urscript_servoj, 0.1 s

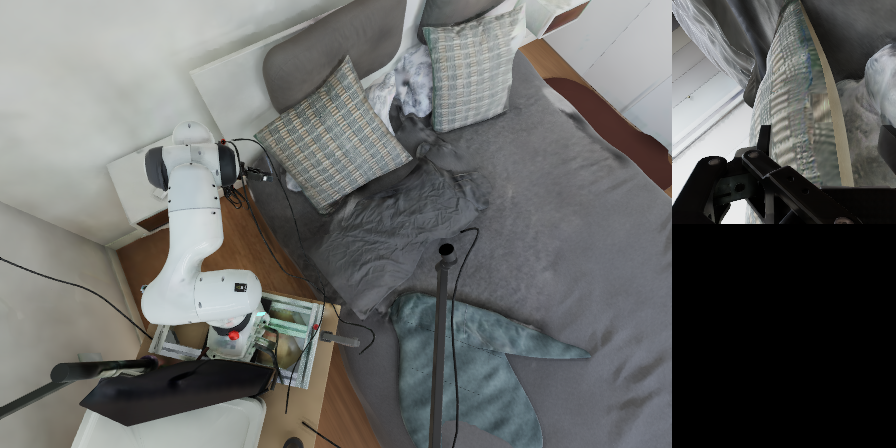R joints 19 71 15 -84 -74 92 108, 545 81 157, 14 -92 -37, 55 39 -74, 78. Camera -40 -313 1373, 34 7 -94, 20 -98 0
servoj([0.3280, 1.2407, 0.2578, -1.4648, -1.2915, 1.5972, 1.8773])
rq_move(29)

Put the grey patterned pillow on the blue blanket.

servoj([0.3746, 1.3984, 0.2254, -1.2239, -1.2904, 1.5563, 1.8137])
